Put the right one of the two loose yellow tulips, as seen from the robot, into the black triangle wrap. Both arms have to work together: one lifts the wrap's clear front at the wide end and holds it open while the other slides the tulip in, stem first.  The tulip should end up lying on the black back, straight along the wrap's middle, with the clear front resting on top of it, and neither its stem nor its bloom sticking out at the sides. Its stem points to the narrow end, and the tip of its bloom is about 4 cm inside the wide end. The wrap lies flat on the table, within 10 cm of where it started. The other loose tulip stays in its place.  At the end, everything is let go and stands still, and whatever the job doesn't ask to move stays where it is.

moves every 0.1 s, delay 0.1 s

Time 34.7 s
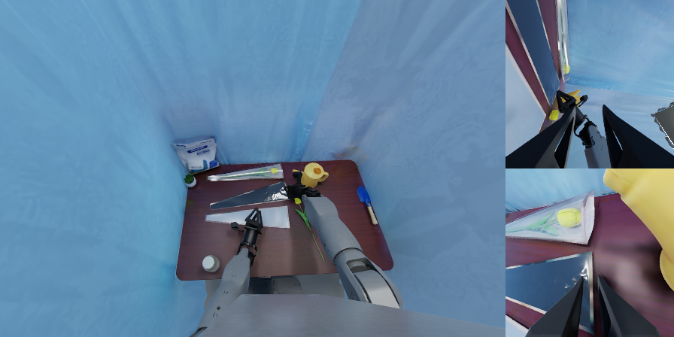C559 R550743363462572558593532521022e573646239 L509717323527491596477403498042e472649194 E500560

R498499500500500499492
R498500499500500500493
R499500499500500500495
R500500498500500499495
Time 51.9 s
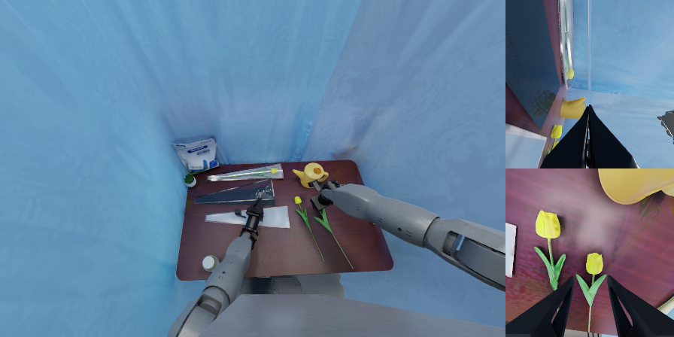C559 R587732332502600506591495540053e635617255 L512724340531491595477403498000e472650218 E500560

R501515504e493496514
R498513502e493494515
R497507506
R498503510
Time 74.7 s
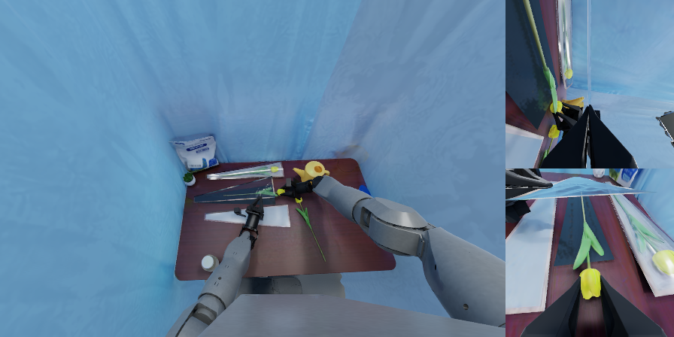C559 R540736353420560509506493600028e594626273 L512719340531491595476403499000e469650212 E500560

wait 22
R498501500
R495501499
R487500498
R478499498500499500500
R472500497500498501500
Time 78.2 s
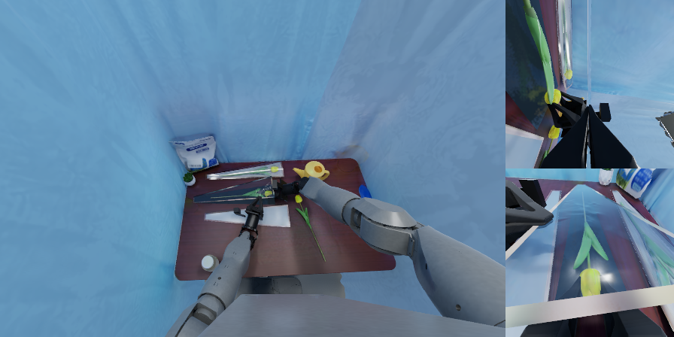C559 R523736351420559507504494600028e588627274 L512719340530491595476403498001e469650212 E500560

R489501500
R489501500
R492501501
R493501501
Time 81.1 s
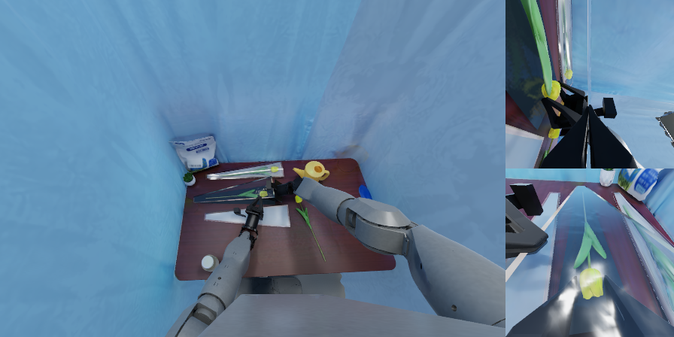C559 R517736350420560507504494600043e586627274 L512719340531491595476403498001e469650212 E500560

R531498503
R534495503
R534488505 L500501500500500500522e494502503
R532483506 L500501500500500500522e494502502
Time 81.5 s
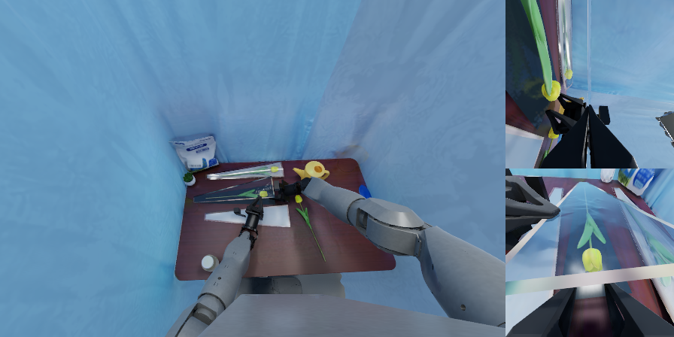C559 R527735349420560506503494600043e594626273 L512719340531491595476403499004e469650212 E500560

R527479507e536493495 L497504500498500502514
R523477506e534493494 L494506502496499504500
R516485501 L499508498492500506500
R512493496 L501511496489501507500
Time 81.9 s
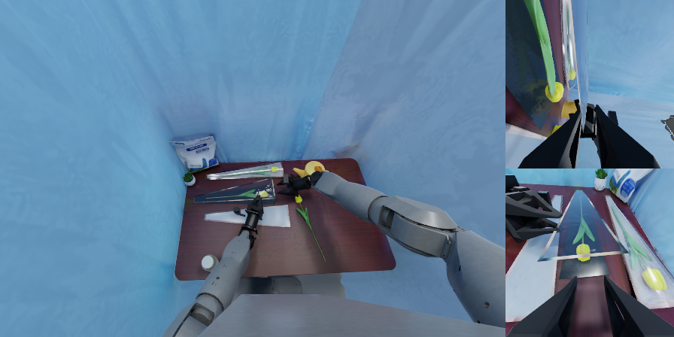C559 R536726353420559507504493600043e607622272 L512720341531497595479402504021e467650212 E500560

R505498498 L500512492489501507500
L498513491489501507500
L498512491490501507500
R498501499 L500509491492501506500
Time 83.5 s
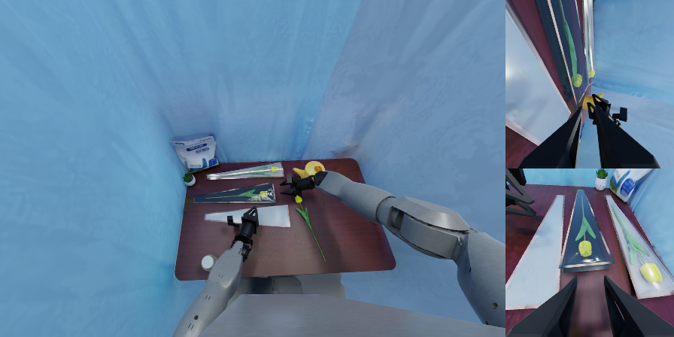C559 R539725352420560507504493600043e611621271 L505717324530529591498405531021e454648187 E500560

L505494491
L505495492
L503496493
L502496493
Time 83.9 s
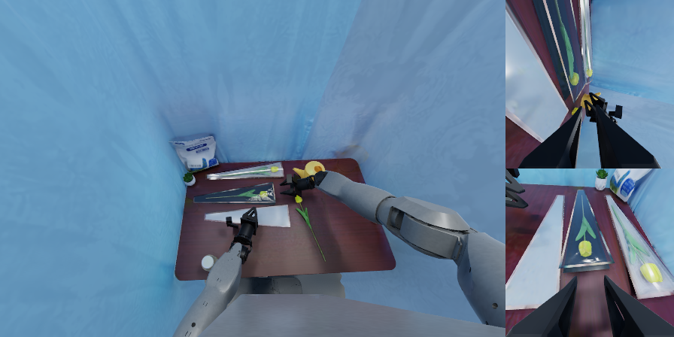C559 R539725352420560507504493600043e611621271 L505714322531529591498405531021e453647184 E500560

L502496493
L502497494
L503500496
L503502497
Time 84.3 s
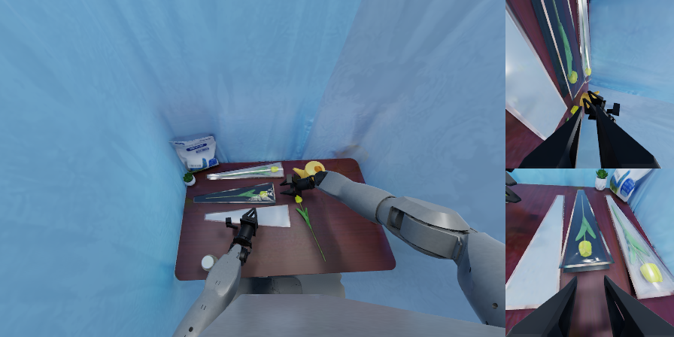C559 R539725352420560507504493600043e611621271 L505712321531529591498405531021e452646182 E500560

L503502497
L503502497
L503502497
L503501498
L502501499
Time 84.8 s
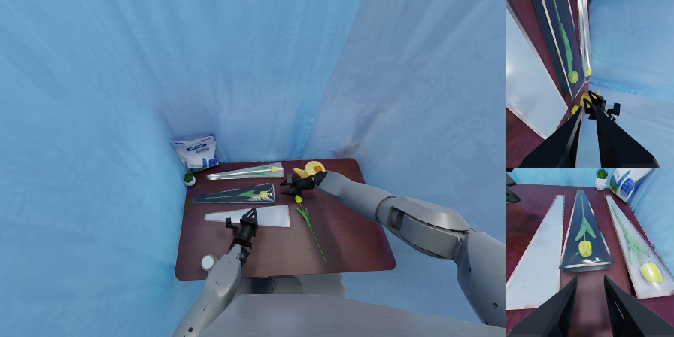C559 R539725352420560507504493600043e611621271 L505712320531529591498405531021e452646182 E500560

hold
hold
hold
hold
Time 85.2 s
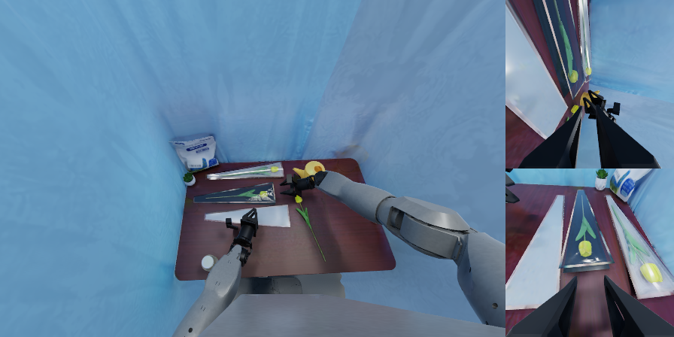C559 R539725352420560507504493600043e611621271 L506712320531529591498405531021e452646181 E500560

hold
hold
hold
hold
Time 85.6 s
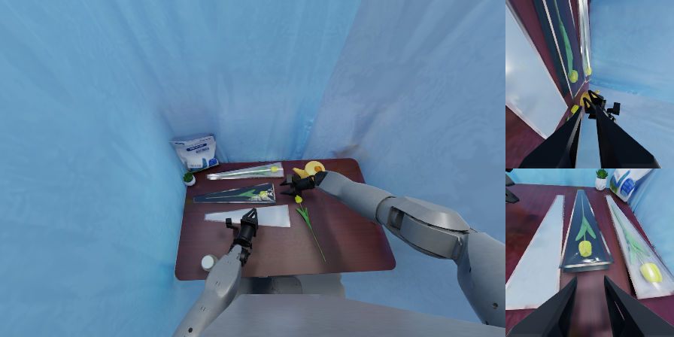C559 R539725352420560507504493600043e611621271 L506712320531529591498405531021e452646181 E500560

hold
hold
hold
hold
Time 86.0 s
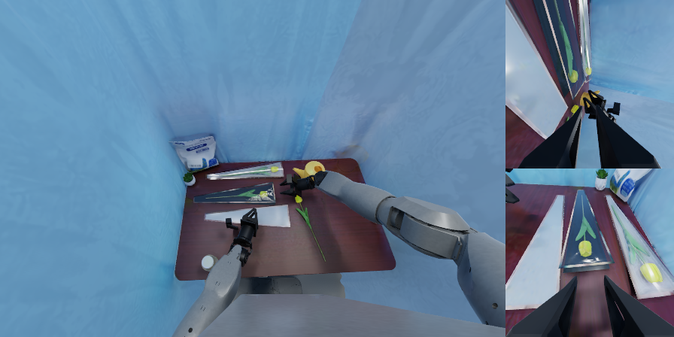C559 R539725352420560507504493600043e611621271 L506712320531529591498405532021e452646181 E500560

hold
hold
hold
hold
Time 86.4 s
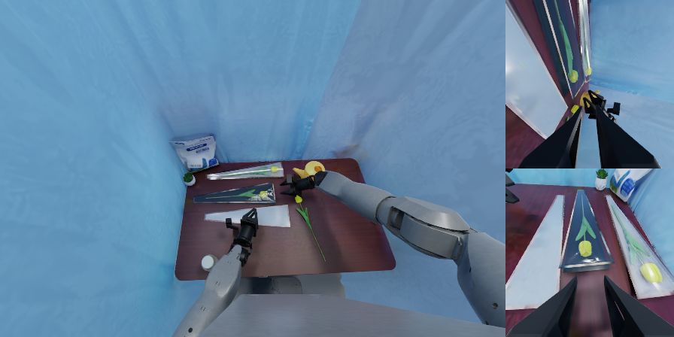C559 R539725352420560507504493600043e611621271 L506712320531529590498405532021e452646181 E500560

done
